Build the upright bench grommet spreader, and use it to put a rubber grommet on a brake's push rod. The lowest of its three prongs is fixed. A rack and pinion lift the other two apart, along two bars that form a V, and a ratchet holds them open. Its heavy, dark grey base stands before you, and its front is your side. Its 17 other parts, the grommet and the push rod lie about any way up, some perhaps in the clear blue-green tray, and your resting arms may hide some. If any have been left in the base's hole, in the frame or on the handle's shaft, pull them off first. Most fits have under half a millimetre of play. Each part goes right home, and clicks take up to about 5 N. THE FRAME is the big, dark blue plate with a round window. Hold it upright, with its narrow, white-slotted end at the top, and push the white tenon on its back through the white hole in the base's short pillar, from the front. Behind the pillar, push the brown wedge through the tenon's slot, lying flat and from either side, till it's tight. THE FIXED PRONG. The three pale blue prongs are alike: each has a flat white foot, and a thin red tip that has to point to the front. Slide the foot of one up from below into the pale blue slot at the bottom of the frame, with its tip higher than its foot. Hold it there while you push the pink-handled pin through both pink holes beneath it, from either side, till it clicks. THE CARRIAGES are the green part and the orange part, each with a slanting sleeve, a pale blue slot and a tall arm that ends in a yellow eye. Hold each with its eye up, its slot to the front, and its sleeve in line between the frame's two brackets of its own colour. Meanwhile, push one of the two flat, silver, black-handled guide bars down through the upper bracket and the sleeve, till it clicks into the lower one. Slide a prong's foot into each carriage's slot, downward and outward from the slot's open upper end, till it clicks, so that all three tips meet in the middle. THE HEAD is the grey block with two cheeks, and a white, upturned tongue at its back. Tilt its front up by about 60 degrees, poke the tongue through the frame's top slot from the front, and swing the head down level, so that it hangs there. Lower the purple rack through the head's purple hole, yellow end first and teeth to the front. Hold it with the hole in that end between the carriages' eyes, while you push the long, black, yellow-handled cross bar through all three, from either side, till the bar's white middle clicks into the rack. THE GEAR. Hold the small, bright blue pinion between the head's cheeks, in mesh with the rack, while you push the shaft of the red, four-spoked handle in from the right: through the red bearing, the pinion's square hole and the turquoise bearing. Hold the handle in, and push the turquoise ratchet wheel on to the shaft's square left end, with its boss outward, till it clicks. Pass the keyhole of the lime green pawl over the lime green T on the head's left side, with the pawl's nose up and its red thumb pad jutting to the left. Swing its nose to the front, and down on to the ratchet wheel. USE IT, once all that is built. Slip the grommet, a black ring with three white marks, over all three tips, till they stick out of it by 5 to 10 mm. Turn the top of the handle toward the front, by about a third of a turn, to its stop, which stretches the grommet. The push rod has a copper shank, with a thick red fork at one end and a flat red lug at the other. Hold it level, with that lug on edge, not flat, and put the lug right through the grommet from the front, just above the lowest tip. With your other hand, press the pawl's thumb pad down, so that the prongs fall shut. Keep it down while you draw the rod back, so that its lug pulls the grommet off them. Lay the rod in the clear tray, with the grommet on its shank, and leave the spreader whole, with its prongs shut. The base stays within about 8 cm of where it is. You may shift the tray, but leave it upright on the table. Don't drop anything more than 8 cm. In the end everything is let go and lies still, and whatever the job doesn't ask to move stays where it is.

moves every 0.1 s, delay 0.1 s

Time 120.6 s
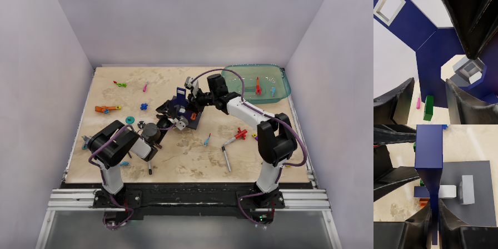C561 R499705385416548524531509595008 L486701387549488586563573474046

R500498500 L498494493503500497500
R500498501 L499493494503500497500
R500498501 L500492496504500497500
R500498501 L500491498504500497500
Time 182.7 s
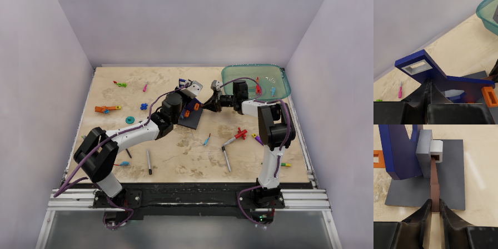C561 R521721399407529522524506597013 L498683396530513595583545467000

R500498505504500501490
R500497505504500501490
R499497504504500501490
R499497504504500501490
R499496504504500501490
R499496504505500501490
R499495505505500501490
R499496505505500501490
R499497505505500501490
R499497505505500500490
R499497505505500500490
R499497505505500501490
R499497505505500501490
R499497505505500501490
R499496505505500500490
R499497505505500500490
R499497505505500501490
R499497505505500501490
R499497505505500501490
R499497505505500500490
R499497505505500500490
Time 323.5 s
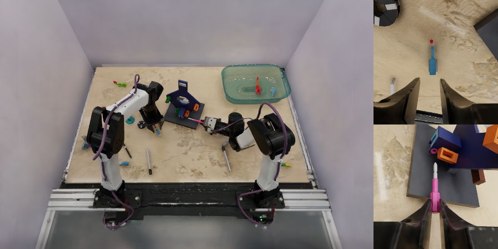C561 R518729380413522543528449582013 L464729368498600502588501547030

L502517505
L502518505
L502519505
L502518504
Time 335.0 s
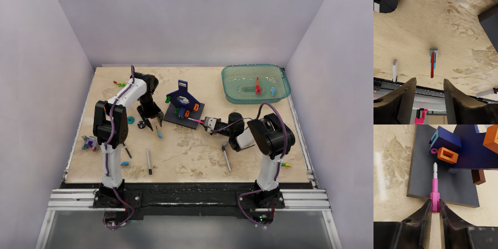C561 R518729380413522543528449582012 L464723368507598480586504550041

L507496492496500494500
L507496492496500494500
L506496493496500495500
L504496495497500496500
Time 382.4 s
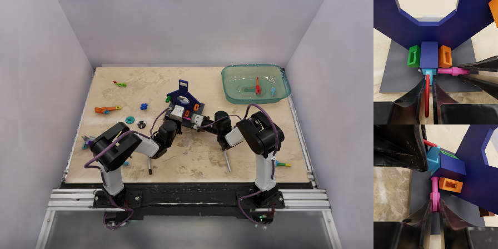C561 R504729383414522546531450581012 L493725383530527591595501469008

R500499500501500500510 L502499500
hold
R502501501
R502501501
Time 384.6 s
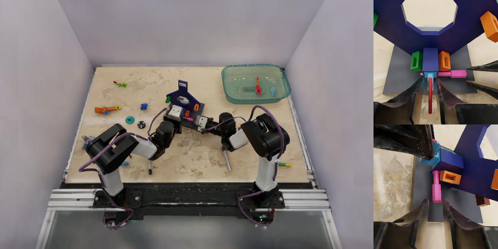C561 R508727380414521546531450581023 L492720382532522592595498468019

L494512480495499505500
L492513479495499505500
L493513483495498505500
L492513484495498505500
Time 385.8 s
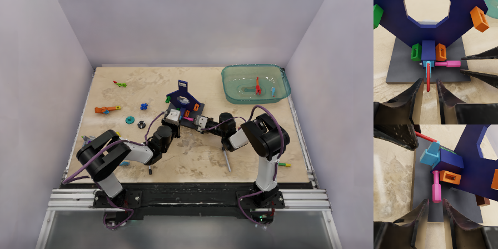C561 R508727380414521546531450581023 L491718375533522592594497467019

L495514490496499505500
L495513491496499505500
L496509495497499503500
L496505498
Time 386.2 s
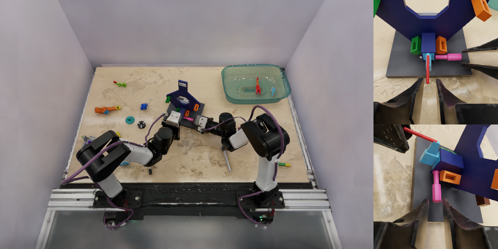C561 R508727380414521546531450581023 L490720373532526591595500467019

L498502499
hold
hold
hold
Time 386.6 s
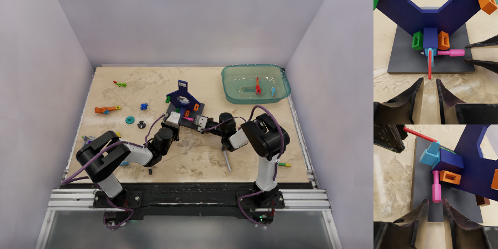C561 R508727380414521546531450581023 L490722373530528591595500468019

hold
R505499498
R509498495
R515496489495503499500
R517493485492506499500
R512494482487509498500
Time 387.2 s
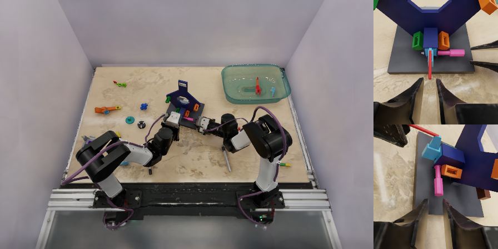C561 R511727378414523546531451581023 L490722373530528591595500468019

R509500481482513497500
R508509479478516496500
R508517474475517494500
R511520472474519493506
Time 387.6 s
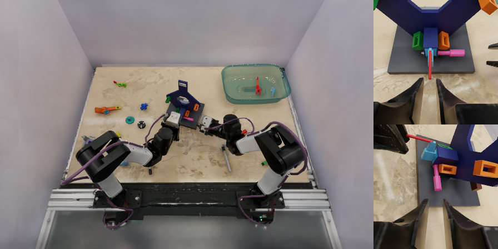C561 R513721373419527552538458582023 L490722373530528591595500468019

R515520472474521493506
R519520472475522493508
R523521470476523492500
R526521470477523492506
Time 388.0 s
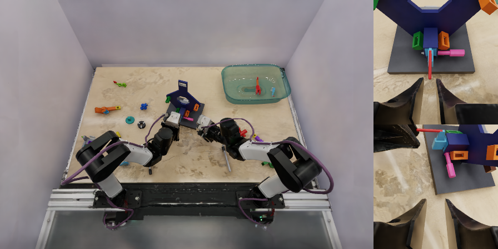C561 R515721365428540557550472582030 L490722373530528591595500468019

R528520469478524492500
R530519468480525493505
R532518468480525493500
R535517468481526494500
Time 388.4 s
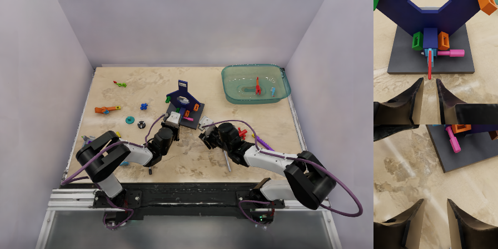C561 R520721357440551562563482575036 L490722373530527591595500468019

R537515469482527494500
R539515468483528495500
R540514467484528496500
R543514468486530497500
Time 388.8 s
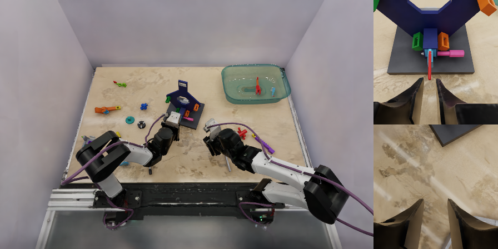C561 R528720348454559566578491562037 L490721373530527591595500468019

R544514470487530497500
R536514477489524496500
R535514481491522496500
R532514484492520495500
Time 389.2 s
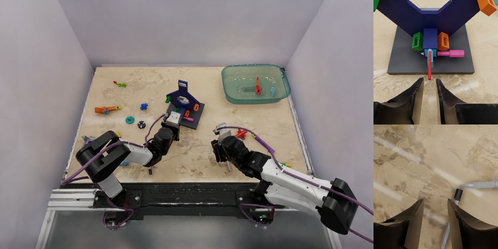C561 R536720340467564569590499544037 L490721373530527591595500468019

R530511485494519496500
R527510487495517496500
R522509491497513495500
R519512494497511495500
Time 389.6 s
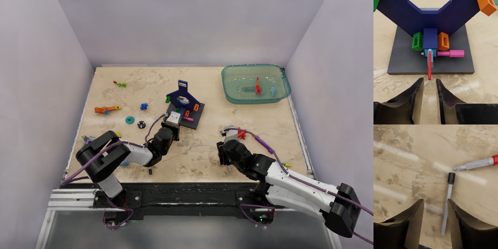C561 R541721337475567570595503531037 L490721373530527591595500468019

R517515497498509495500
R517516498498509495500
R516515499499509496500
R515512501500509496500
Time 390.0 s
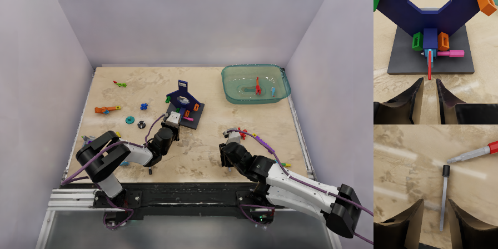C561 R544723335479569570597503526037 L490721373530527591595500468019

R514510502500508496500
R511507503501507496500
R509504503501506497500
R508503503501505497500
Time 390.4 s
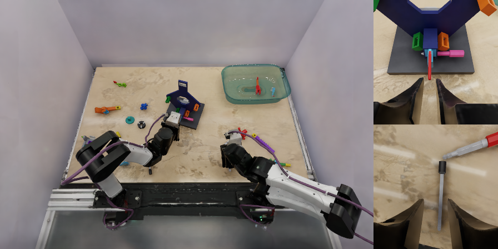C561 R546726334482569570597503522037 L490721373530527591595500468019

R508503503501505497500
R508503503501504496500
R507503503501504496500
R505503502500503497500
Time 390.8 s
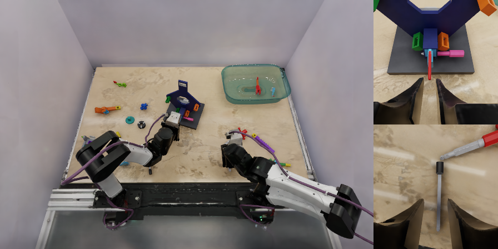C561 R547726335484569571598502520037 L490721373530527591595500468019

R503502501
hold
hold
hold
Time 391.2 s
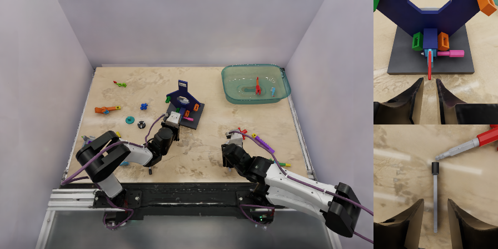C561 R548726335487569571598500518037 L490721373530527591595500468019

hold
R499503501496499499500
R499506503492499497500
R498508506488499497500
R493506508486497498500
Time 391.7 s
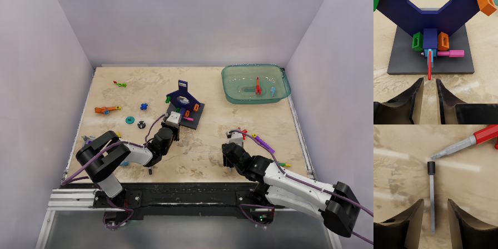C561 R549728336491572569599498515037 L490721373530527591595500468019

R489505508485495500500
R488505508486494502500
R487506507489494503492
R488506506491494504492
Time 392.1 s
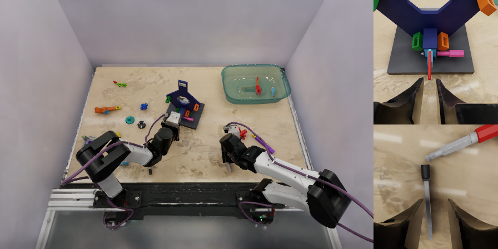C561 R550733339497582557599495513036 L490721373531527591595500468019

R487502505495494505494
R486499508498495505500
R485497510501495505500
R485497510501495505500
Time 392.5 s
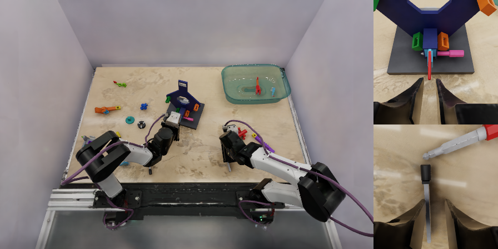C561 R550736339496586551599496515029 L490721373531527591595500468019

R487496510502496505500
R488496509502496505500
R488497508501496505500
R489498507501496504500
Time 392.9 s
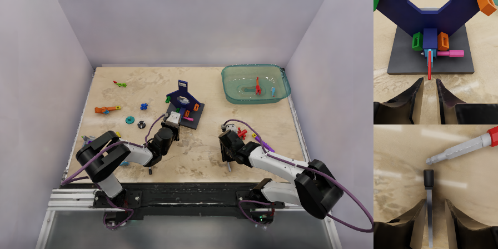C561 R549737340495586551599497515029 L490721373531527591595500468019

R490499506500497504500
R490498506501497504500
R491497505501497504500
R491497505501496504500
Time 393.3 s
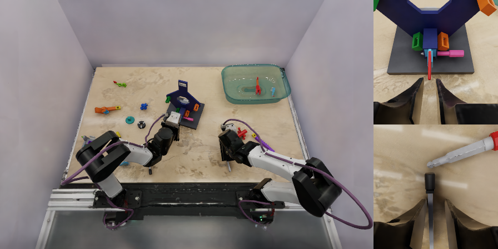C561 R549738341495586551599497515029 L490721373531527591595500468019

R492497503500496503500
R493498503500496503500
R493497502500497503500
R492497502500497503500
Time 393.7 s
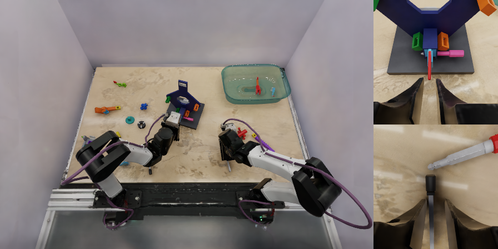C561 R548738341494585552599497516029 L490721373531527591595500468019

R493497502500497503500
R494497502500498502500
R496497502
R497497502
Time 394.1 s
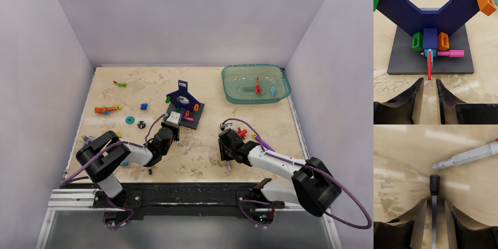C561 R547738341491586551598499518029 L490721373531527591595500468019

R498497503
R499498502
hold
hold
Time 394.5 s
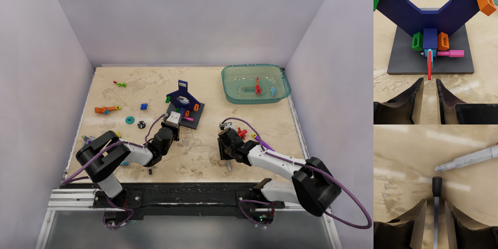C561 R546737342490585551598500518029 L490721373531527591595500468019

hold
R501500500500500500470
R501500500500500500470
R501500500500500500482
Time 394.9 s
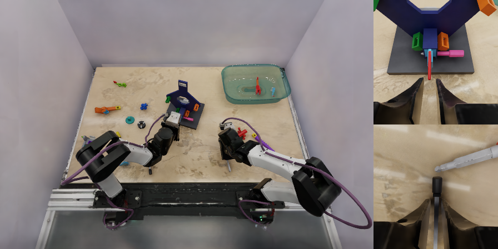C561 R546737342490585551598500518012 L490721373531527591595500468019

R501500500500500500495
R500501499500500500495
R500500499500500500495
R500495499
R500489499
R500484499
R500480499
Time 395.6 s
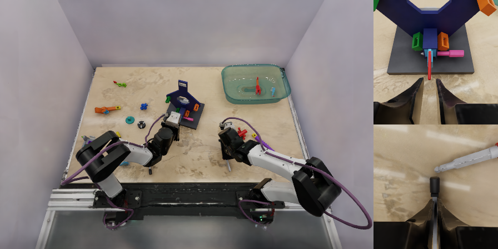C561 R546736342490585551598500518006 L490721373531527591595500468019

R502485497
R503492495
R504498494
R504499495
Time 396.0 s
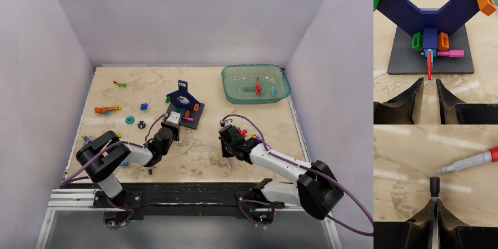C561 R546732343490585552598501518006 L490721373531527591595500468019

R503498496
R502498497
R501498498
R500498499
